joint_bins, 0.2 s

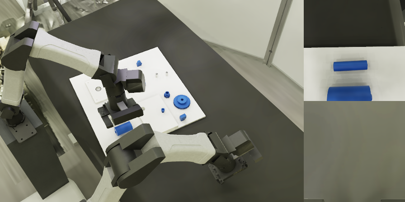R joints -16 113 77 -29 0 0, 404 -368 27, 41 -12 -90, -27 -96 1, 13. L joints -41 110 83 -53 18 61, 273 -9 54, -9 -33 -94, -97 24 1, 73. Camera -62 -598 1098, 37 45 -81, 78 -63 0

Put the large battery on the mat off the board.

128 128 128 128 128 128 0 125 130 127 132 126 125 253
